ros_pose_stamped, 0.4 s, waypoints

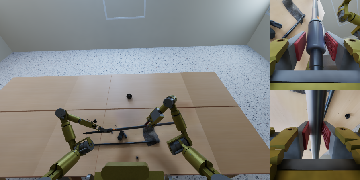R 503 -114 193, -12 52 -84, -98 -19 2, 22. L 443 221 245, -22 -91 -35, -48 -22 85, 35. Camera -71 -44 1213, 70 2 -71, -1 -100 -3
right_pose: {position: {x: 0.5030, y: -0.1136, z: 0.1927}, orientation: {x: -0.739, y: 0.613, z: 0.223, w: 0.168}}
right_gripper: {position: 0.0215}
left_pose: {position: {x: 0.4434, y: 0.2206, z: 0.2454}, orientation: {x: 0.778, y: -0.268, z: 0.056, w: 0.565}}
left_gripper: {position: 0.0352}

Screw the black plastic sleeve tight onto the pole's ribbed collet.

right_pose: {position: {x: 0.5013, y: -0.1107, z: 0.1934}, orientation: {x: -0.740, y: 0.610, z: 0.227, w: 0.172}}
right_gripper: {position: 0.0000}
left_pose: {position: {x: 0.4415, y: 0.2184, z: 0.2454}, orientation: {x: 0.724, y: -0.509, z: 0.300, w: 0.356}}
left_gripper: {position: 0.0302}
